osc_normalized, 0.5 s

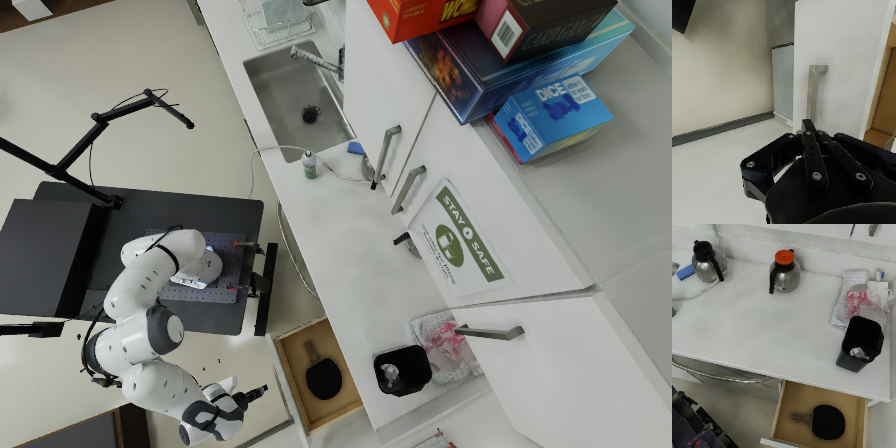R 297 -471 -79, 52 27 -81, 72 36 59, 0. Camera 576 -192 1296, -2 31 -95, 100 6 0

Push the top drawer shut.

[0.285, 0.142, -0.144, 0.039, -0.074, 0.005, 1.00]
